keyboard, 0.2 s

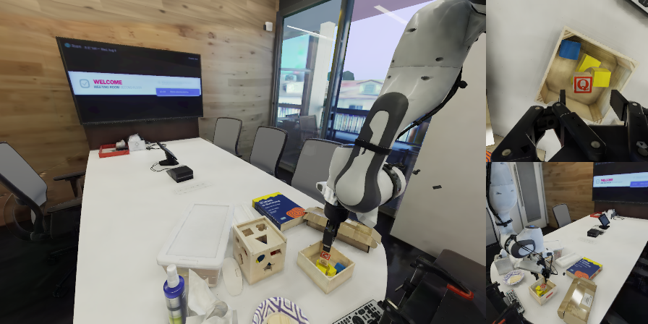R 301 479 505, 0 100 -1, -59 0 -80, 60. Camera 597, 1 35 94, 100 -2 0

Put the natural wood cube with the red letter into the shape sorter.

> x1
